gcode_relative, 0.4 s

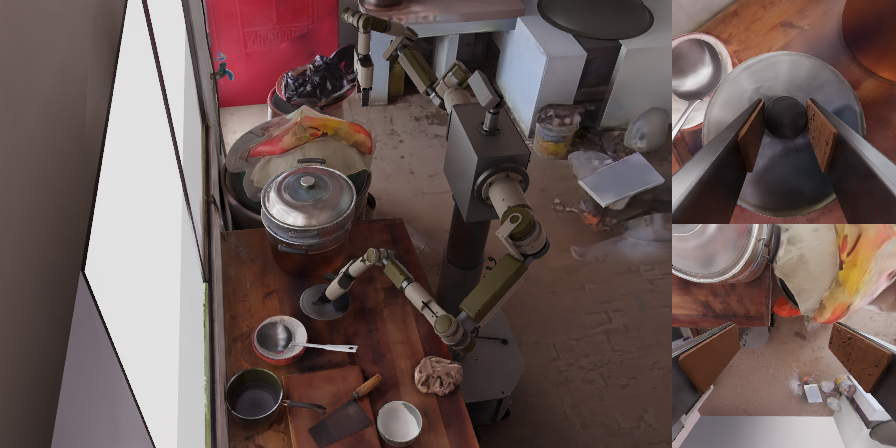R 307 -477 560, 0 0 -100, 1 -100 0, 84. L 536 103 134, 48 -24 -84, -58 -81 -11, 34. Camera 735 1571 1932, -11 -71 -70, -99 16 0

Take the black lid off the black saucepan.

T2 G91 G1 X-4.7 Y-7.1 Z-52.3 A-4.8 B0.6 C4.0 S0.0
